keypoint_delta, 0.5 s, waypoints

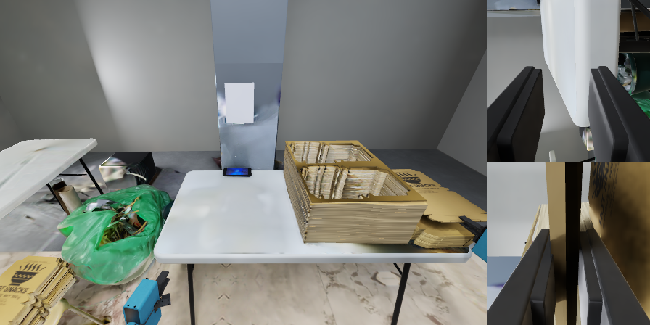R 790 569 553, -14 4 99, 1 100 -4, 9. L -262 664 403, 14 21 97, -4 98 -20, 20. Base. Camera 695, 0 50 87, 100 1 0

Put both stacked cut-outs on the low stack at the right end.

R500518492500509500500491500 L500500499499505500499496502 B500500498
